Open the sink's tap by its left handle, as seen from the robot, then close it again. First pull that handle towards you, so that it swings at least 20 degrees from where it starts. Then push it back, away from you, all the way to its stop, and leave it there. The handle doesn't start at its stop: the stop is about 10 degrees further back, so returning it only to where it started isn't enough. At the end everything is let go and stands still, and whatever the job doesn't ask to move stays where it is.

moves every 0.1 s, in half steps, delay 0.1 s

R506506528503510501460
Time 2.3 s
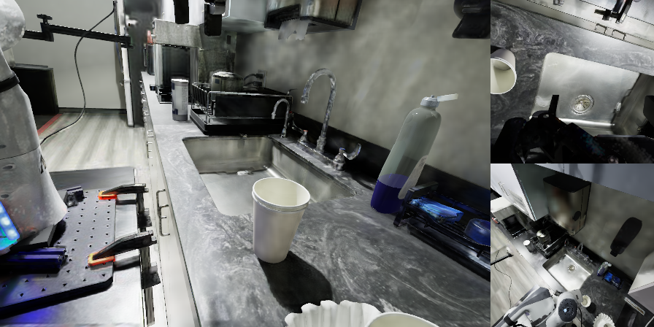C523 R480496349500597526437480575088e362431310

R512512558505518502460
R518518586508526503460
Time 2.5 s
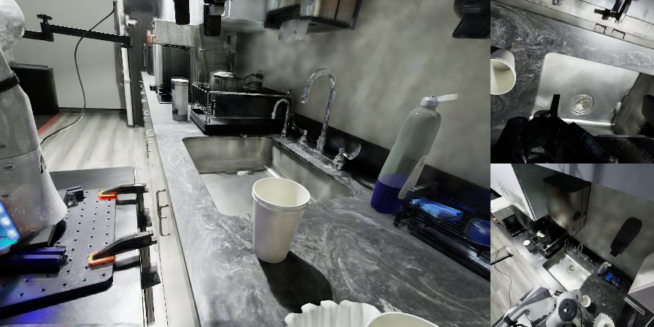C523 R480496350500596527438479576080e362431310

R517520573506522504469
R520522576506524504480
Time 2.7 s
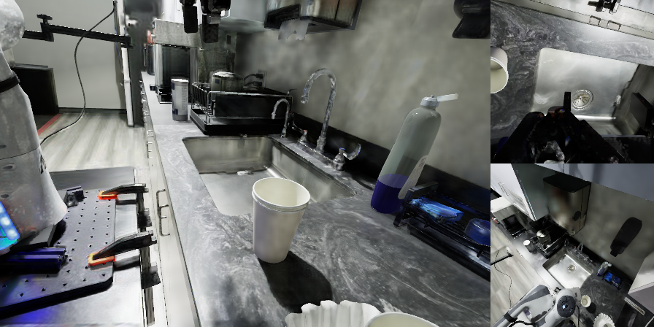C523 R481497356501596528443477579060e362431310

R525524581508526503490
R529524592509530505500
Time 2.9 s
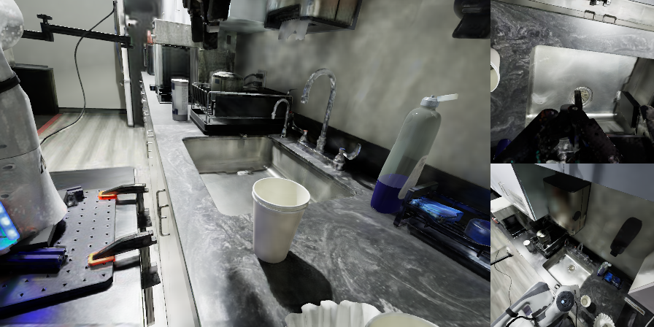C523 R482498361501595530447475581044e364429311

R523520573506524504500
R524522575506524504500
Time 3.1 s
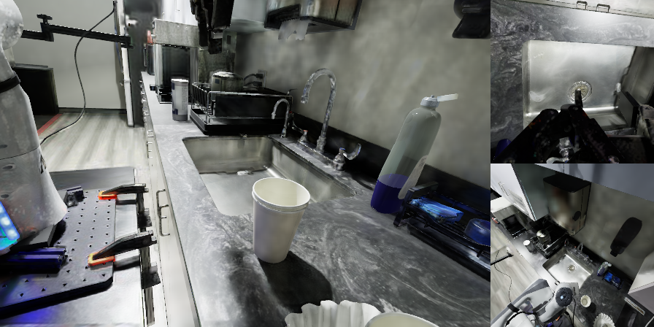C523 R483499367502595532453473584044e366428312

R529522581508528503500
R532524593511530504500
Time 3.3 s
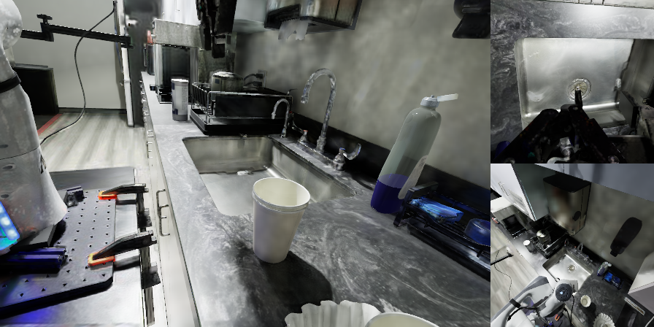C523 R485501371503594533458471586044e368426313

R525520572508524503500
R528522573506524504500
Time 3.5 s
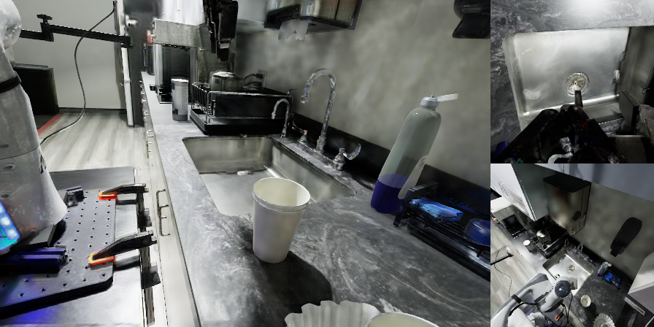C523 R486502378505594535464469588044e370425314

R532522578508528503500
R535524590509530505500
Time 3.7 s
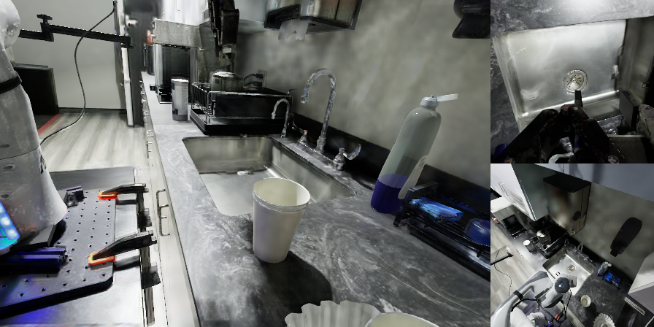C523 R488503382506593536469467589044e373423316

R527522571506524504500
R530524574506524504500
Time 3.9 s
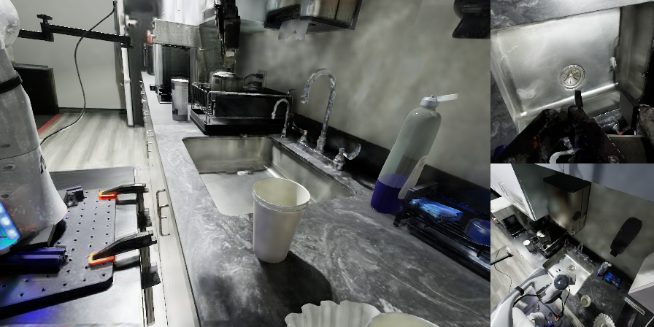C523 R490504388508592538475465590044e376422317

R536522578509526505500
R542520591511530504500
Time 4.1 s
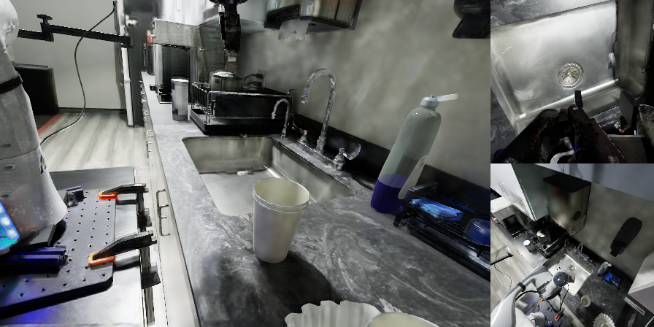C523 R491506393509592539481463591044e379420319

R534516572506524504500
R537516575507524506500
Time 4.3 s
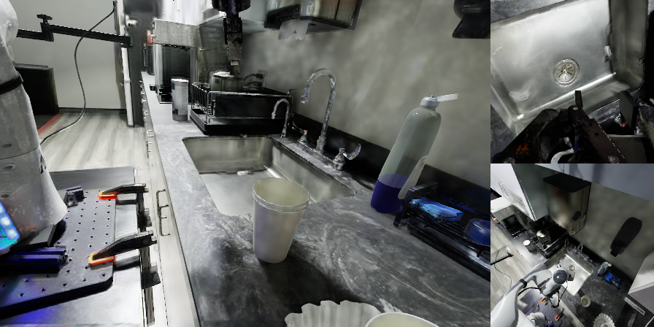C523 R493508398511591540487461591044e382419321

R544516581509526505500
R551518591511530504500
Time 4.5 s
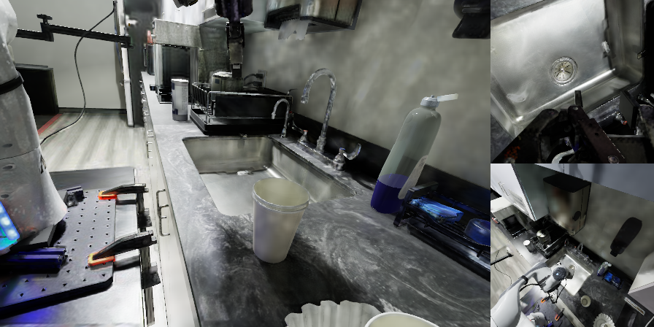C523 R495509403512590541493460591044e385417324

R541516574506524504500
R543520577507524506500
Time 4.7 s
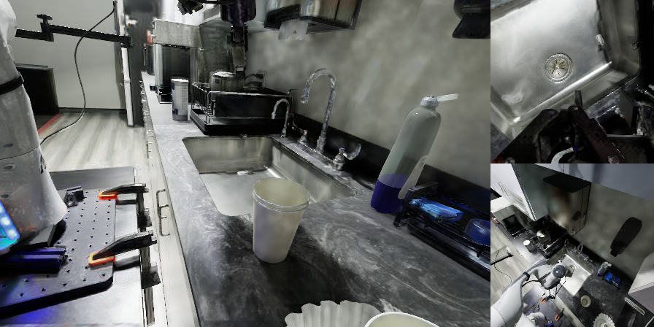C523 R498510408514590542499458591044e389416326

R549518581509528505500
R555520591511530506500
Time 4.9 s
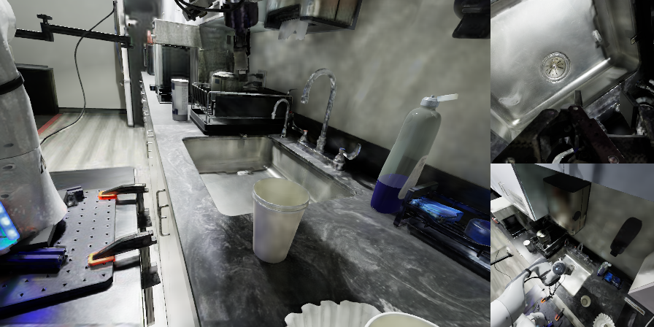C523 R500511413515589542505456590044e393415329

R544516575509524505500
R546520576509524505500
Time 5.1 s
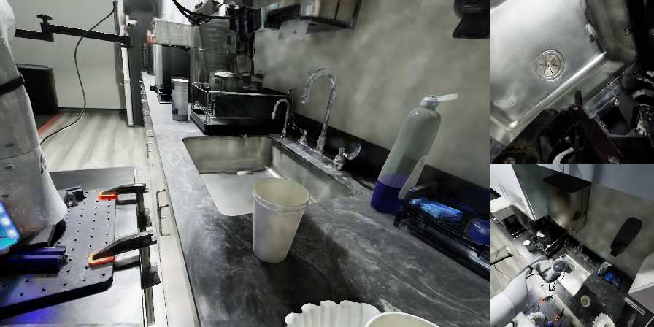C523 R504513419517588544512454588044e398415333

R552520580509526505500
R556522589511530504500
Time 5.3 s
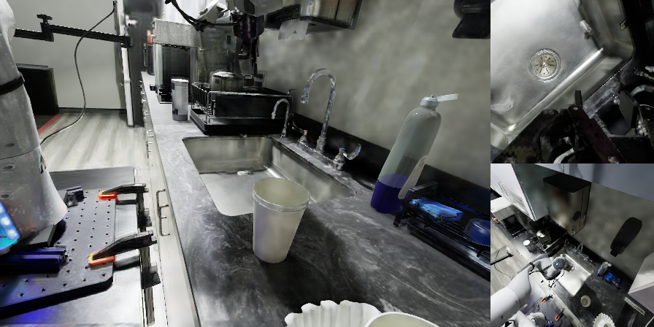C523 R506514422519588544516453587044e401414336

R545518574508524503500
R549522577509524505500
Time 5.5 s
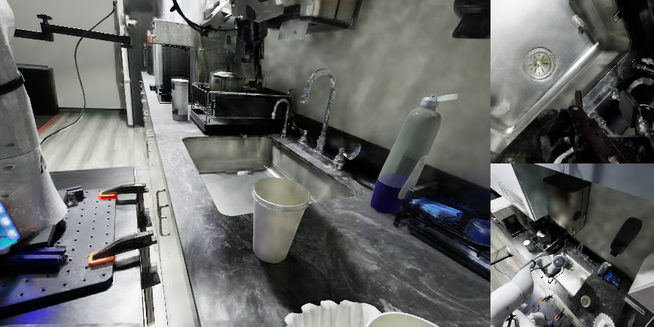C523 R509515427521587544522452585044e405414339

R554522579511528504500
R562522586512532503500
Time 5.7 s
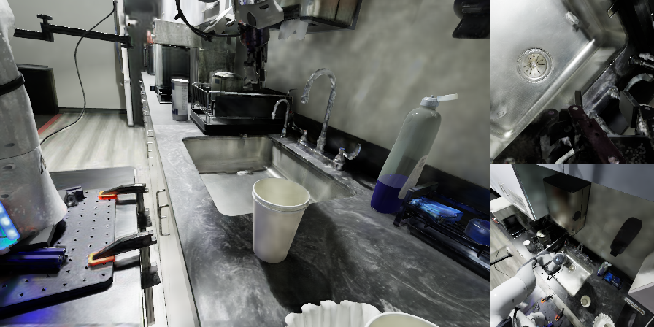C523 R512517432522587544528451583044e409415343

R549518572511524504500
R552522573509524505500
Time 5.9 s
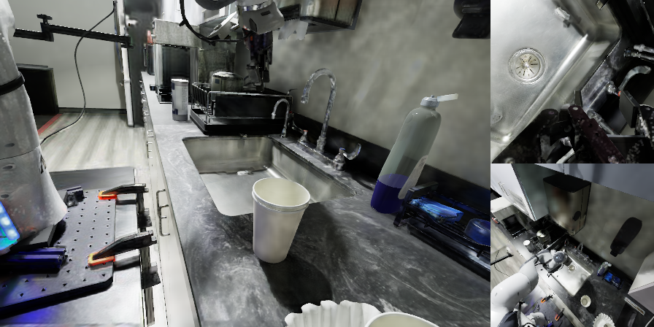C523 R515518437525586545534449579044e414415346

R559522575509526505500
R567522582510530502500
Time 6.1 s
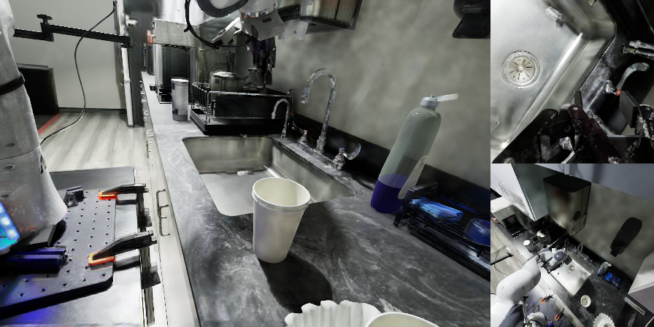C523 R518520441526585545539448576044e418416349

R554520568507522501500
R555524572508524503500
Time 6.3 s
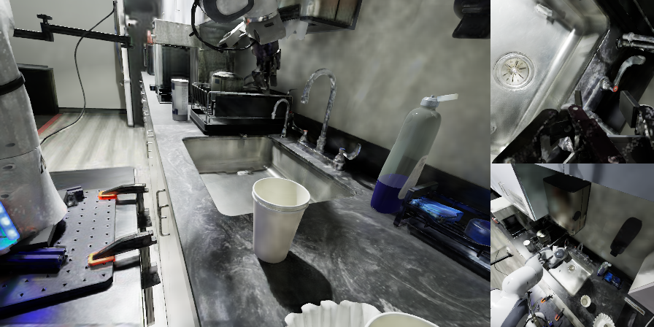C523 R522521446528585545545447572044e422418353

R561526574510526502500
R569526579510530502500
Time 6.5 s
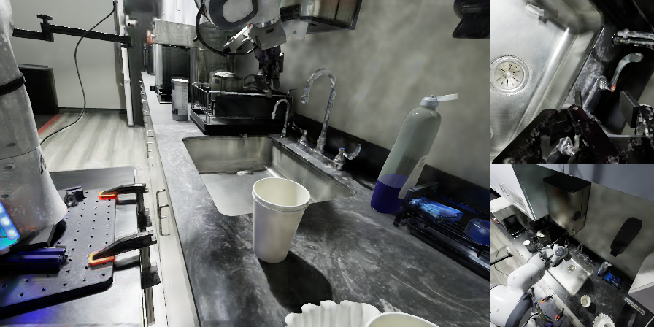C523 R525523450530584545549447569044e426420356

R558522562509522500500
R562526562509524500500
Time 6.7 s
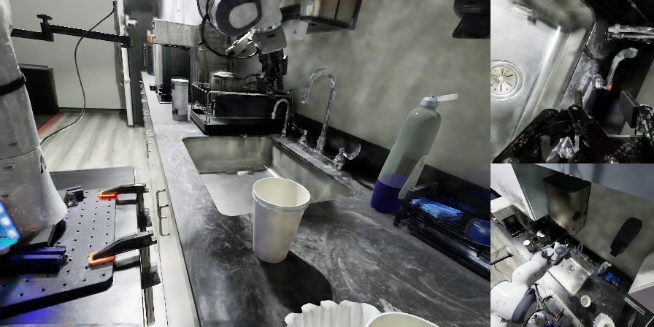C523 R528525455532584544554446564044e429422359

R567528564510526502500
R572528569510528502500
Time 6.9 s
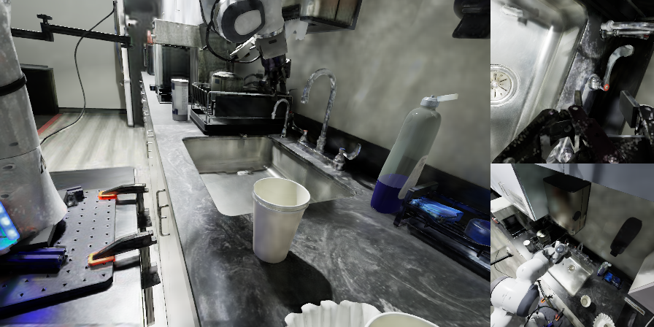C523 R532527458533583544558445560044e433424363

R561522560507524501500
R555524555506520499500
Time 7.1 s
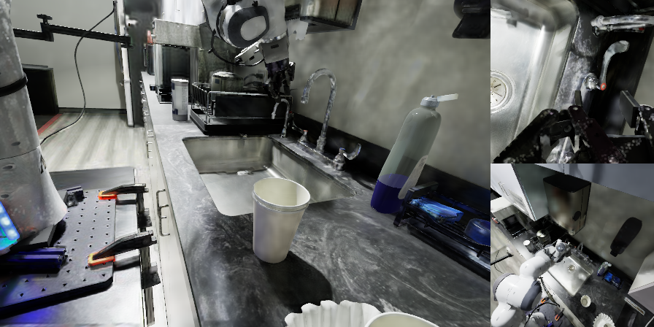C523 R536529462535583544563445555044e435427367

R549524548506518499500
R544522542506518499500
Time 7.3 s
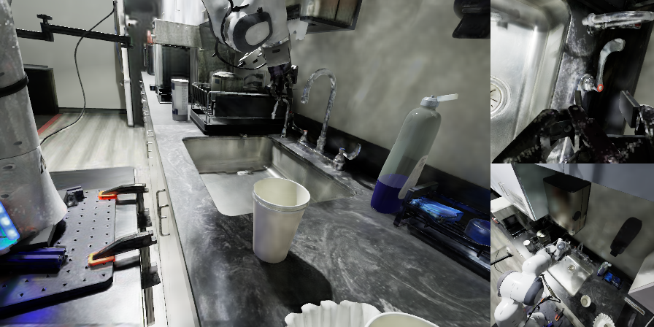C523 R539531465536583543566445551044e438429371

R541520534505516498500
R535516530505514498500
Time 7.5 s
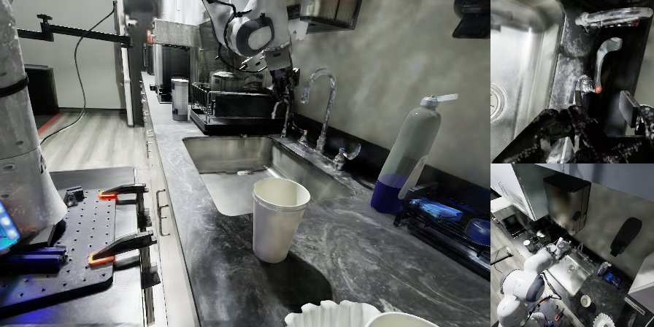C523 R541533467537582542568445548044e439432373

R532512528504510498500
R528508525504510498500
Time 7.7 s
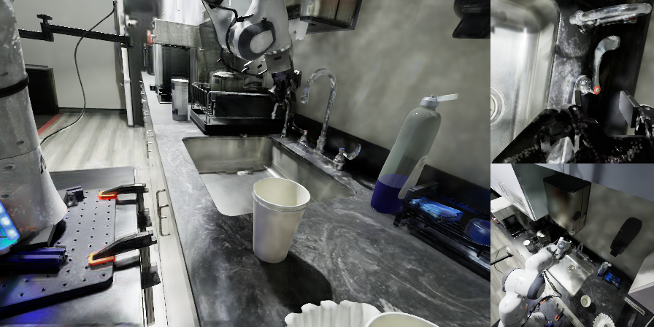C523 R543534469538582542569444546044e440433375

R525506522504510498500
R522506521504510498500
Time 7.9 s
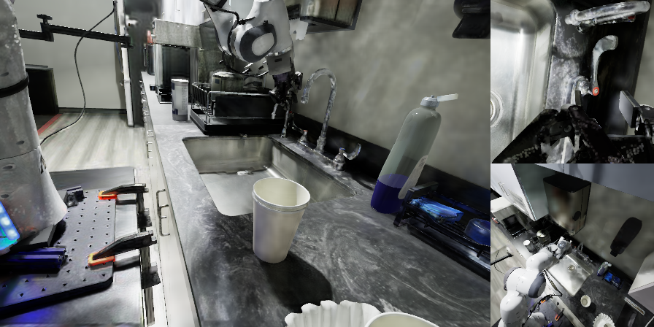C523 R545535470539582542570444544044e441435377

R522508521504508498500
R519506518503506497500
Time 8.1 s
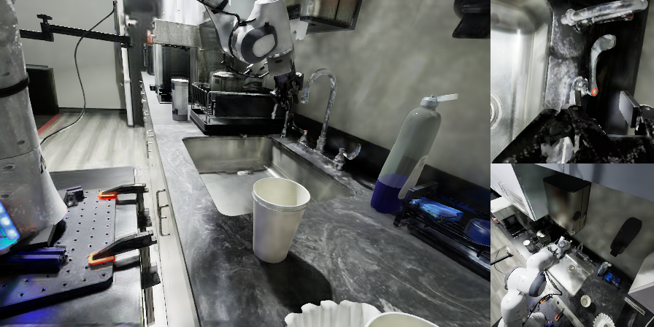C523 R545536471539582542571444542044e441436378

R515502513
R511500510
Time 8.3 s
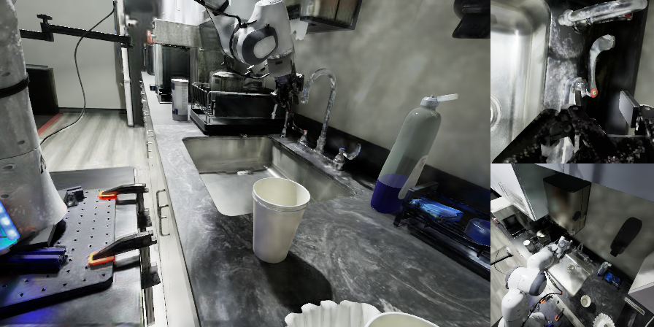C523 R546536472540582542572444542044e442437379

R508498509
R508496509
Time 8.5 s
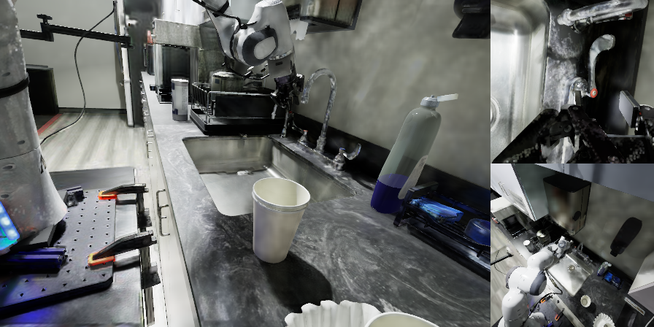C523 R546537472540582542572444541044e442437379

R508496509
R508498508
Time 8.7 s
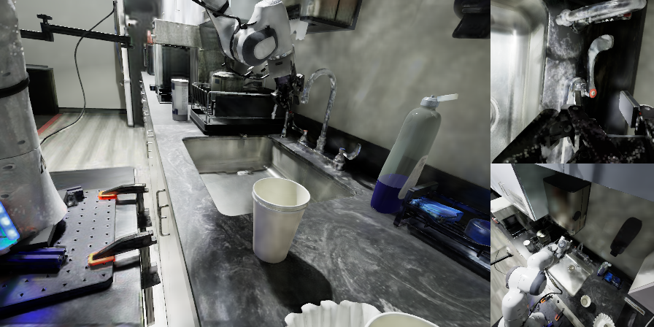C523 R547536472541581542572443541044e442437379

R504500505
hold
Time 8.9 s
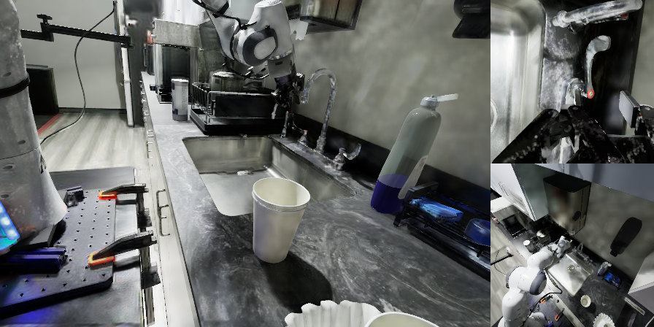C523 R547536473541581542571443540044e442437380

hold
hold
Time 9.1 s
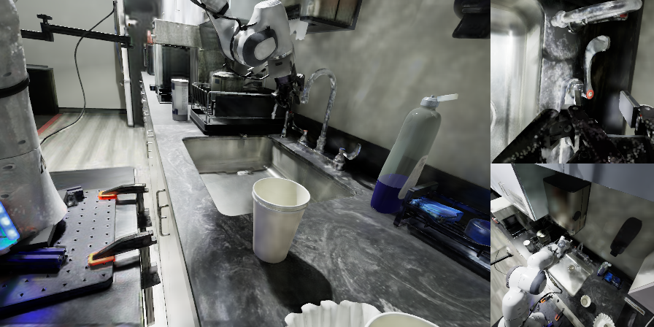C523 R547536473542581542571442540044e442438380

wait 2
R510524513
R520548526
R530570539
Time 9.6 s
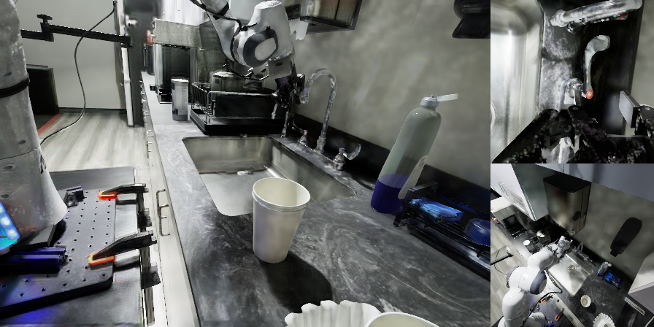C523 R548537473542581542571442540044e442439381

R527562536
R531566541503500501500
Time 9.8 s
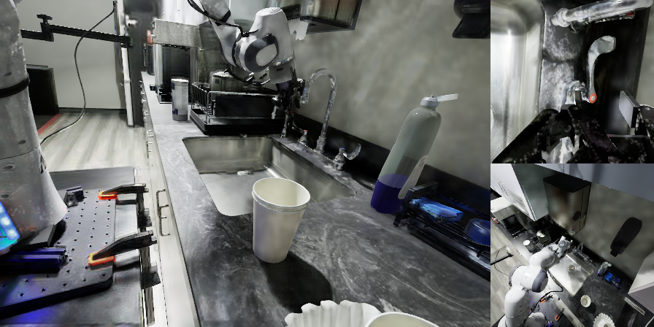C523 R549542475542581541571443541044e444442383

R535566546
R539568549
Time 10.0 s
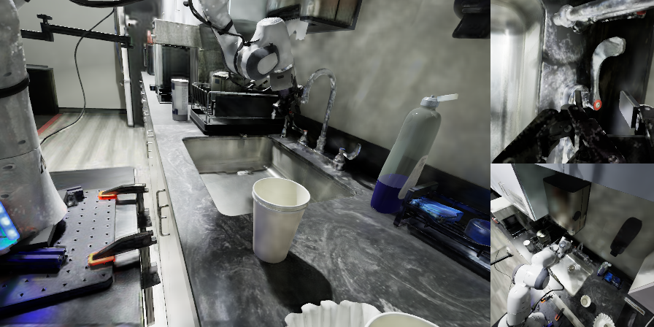C523 R551547478542581540571443541044e446446386

R544572551
R547572547
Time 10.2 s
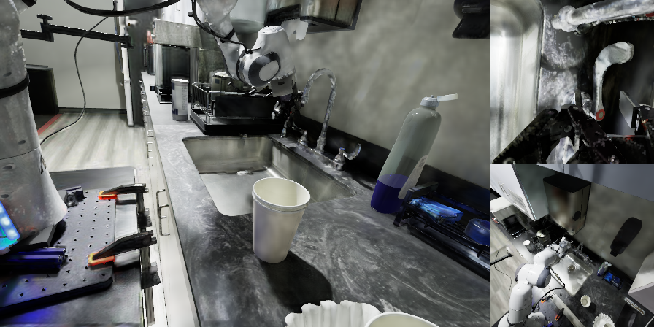C523 R553552481542581540571443542044e449451389

R538554536506500504500
R533540529504500505500
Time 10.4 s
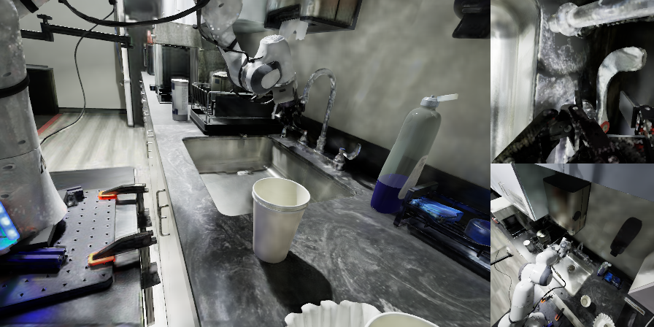C523 R556557483542581540571443542044e451457391

R526528524504500505500
R518514516504500505492
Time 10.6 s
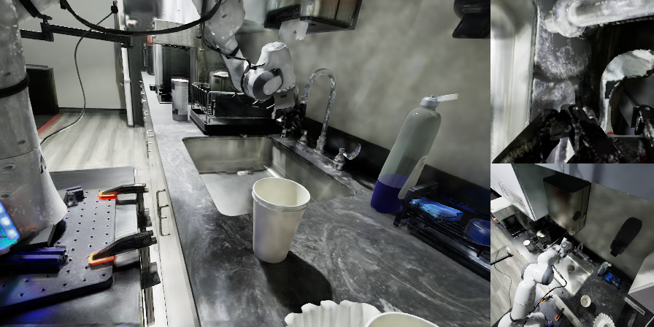C523 R558561485543581541570442541044e453461393

R509508511502498505492
R502502504502498504479
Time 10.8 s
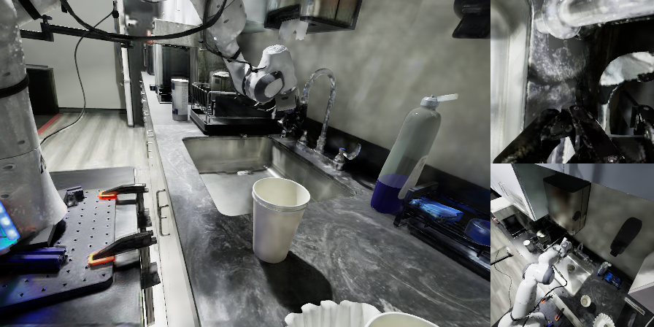C523 R559562486543580541570442541039e453463393

R497500499499496503485
R490500493496492500487
